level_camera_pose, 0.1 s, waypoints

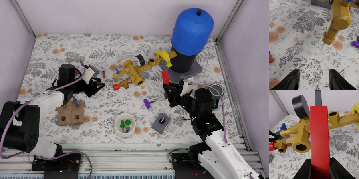R 169 731 434, -57 23 79, 81 29 50, 18. L -129 829 503, 73 48 48, 62 -18 -76, 36. Camera 956, 3 87 49, 100 -4 0
R542683359443523579581529550018 L468707376573548548562482424036

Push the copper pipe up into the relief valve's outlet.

R542683359443523579581529550000 L466710378570559542571452449036
